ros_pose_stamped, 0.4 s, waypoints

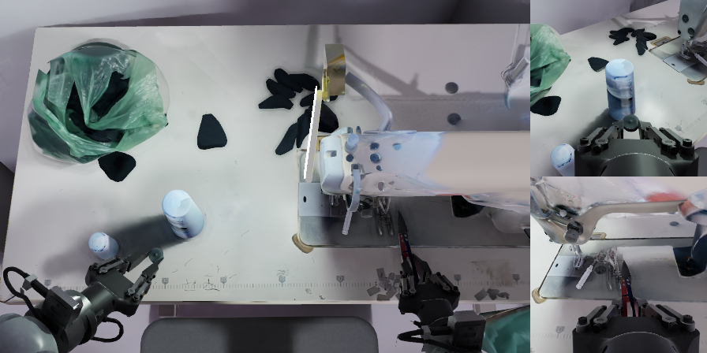R 321 -256 47, 75 9 -65, 7 -100 -6, 18. L 319 157 91, 60 -45 -66, -60 -80 1, 22. Camera 110 -16 1091, 32 0 -95, -1 -100 0
right_pose: {position: {x: 0.3206, y: -0.2561, z: 0.0470}, orientation: {x: -0.909, y: -0.020, z: -0.415, w: 0.043}}
right_gripper: {position: 0.0183}
left_pose: {position: {x: 0.3187, y: 0.1573, z: 0.0911}, orientation: {x: 0.866, y: -0.285, z: 0.388, w: 0.133}}
left_gripper: {position: 0.0223}

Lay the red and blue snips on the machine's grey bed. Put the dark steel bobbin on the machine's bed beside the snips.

right_pose: {position: {x: 0.3651, y: -0.3172, z: 0.0310}, orientation: {x: -0.911, y: -0.043, z: -0.410, w: 0.028}}
right_gripper: {position: 0.0000}
left_pose: {position: {x: 0.3127, y: 0.0760, z: 0.0819}, orientation: {x: 0.856, y: -0.316, z: 0.384, w: 0.142}}
left_gripper: {position: 0.0000}
